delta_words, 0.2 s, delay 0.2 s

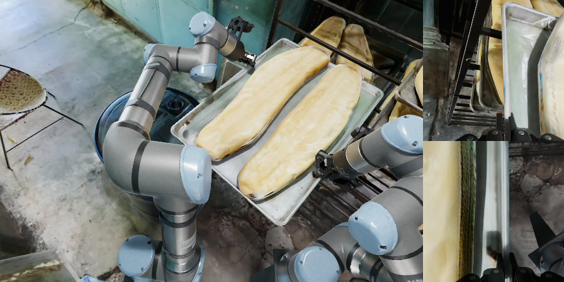R 331 698 305, -14 98 14, 71 20 -67, 9. L 163 696 778, 62 73 28, 69 -33 -65, 8. Camera 1063, 1 85 52, 100 -1 0

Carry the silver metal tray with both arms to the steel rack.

R right 19 up 1 away 22 tipaway 5 tipleft 4 close 9 L right 21 down 1 away 19 tipaway 0 close 8
